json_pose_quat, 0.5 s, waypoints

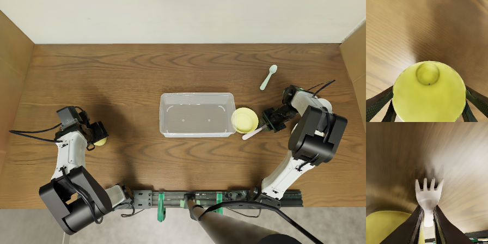R 300 -324 14, -16 32 -93, -90 -44 0, 16. L 249 397 73, 25 15 -96, 50 -87 0, 75. Camera 32 31 911, 32 0 -95, 0 -100 0
{"right": {"position": [0.300, -0.324, 0.014], "rotation": [0.094, -0.835, 0.519, 0.155], "gripper": 0.016}, "left": {"position": [0.249, 0.397, 0.073], "rotation": [0.040, -0.955, -0.256, -0.142], "gripper": 0.075}}

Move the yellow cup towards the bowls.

{"right": {"position": [0.261, -0.388, 0.115], "rotation": [-0.073, -0.818, 0.567, -0.064], "gripper": 0.001}, "left": {"position": [0.207, 0.252, 0.115], "rotation": [-0.005, -0.985, 0.049, -0.164], "gripper": 0.060}}
